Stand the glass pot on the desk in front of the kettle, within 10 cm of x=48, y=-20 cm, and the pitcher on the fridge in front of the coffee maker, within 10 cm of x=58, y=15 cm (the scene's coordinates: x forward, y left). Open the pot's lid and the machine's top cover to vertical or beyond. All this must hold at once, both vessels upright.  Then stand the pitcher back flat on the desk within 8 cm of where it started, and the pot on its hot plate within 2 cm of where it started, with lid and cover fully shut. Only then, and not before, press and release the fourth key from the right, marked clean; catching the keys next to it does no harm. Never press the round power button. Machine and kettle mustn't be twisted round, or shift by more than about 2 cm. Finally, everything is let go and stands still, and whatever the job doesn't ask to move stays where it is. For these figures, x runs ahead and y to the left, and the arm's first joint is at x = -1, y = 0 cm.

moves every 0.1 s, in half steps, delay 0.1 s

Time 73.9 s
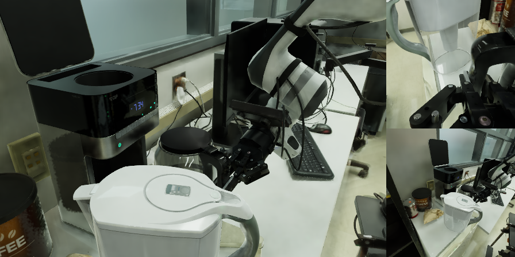C526 R516597377437540434431508571020e606475365

R587506537503502503490
R587510537503504503490
R585512537503506503490
R574530532503508503490
R564550531503508503490
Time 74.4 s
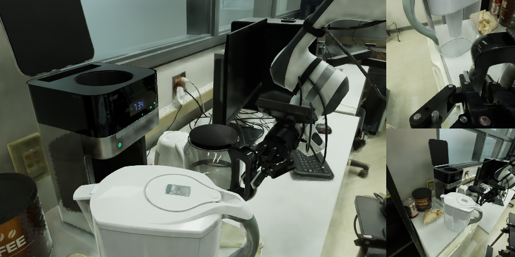C526 R534599386435541436433508574020e611475368

R555564526501508504490
R537584523501506502490
R523600521501506502490
R511610520501506504490
R502618523503508505490
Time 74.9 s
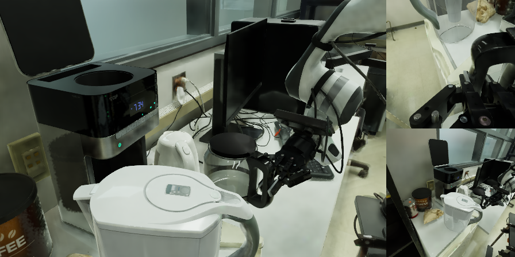C526 R543609389432541439436509577020e610478373

R497622526503508505490
R495616526503506503490
R491616523
R489618518
R487596515
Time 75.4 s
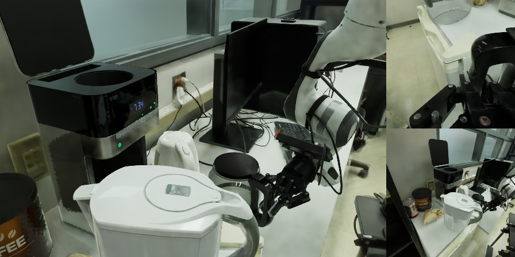C526 R545626391430541442439508579020e602488382

R488586511
R489576509
R489566509
R490560507
R490548506
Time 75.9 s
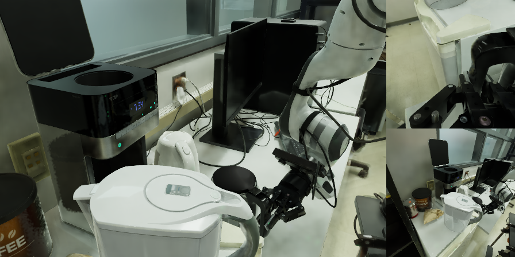C526 R545637392430541442439509579020e597497388

R493538504
R493530504
R493524504
R495520503501502502514
R498516501501502502512
